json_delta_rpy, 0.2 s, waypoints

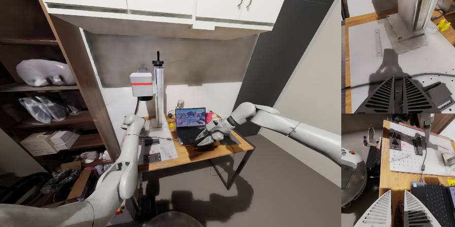R 523 -162 162, 19 55 -82, 93 17 33, 27. L 696 245 61, 57 -6 -82, -16 -99 -4, 17. Base. Camera 43 24 657, 87 1 -50, 1 -100 0

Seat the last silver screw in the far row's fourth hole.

{"right": {"rotation": {"roll": 0.0, "pitch": 0.1, "yaw": 0.0}}, "left": {"position": {"x": -11.2, "y": -14.4, "z": -5.7}, "rotation": {"roll": -0.2, "pitch": 2.1, "yaw": 3.3}, "grip": 0.15}}
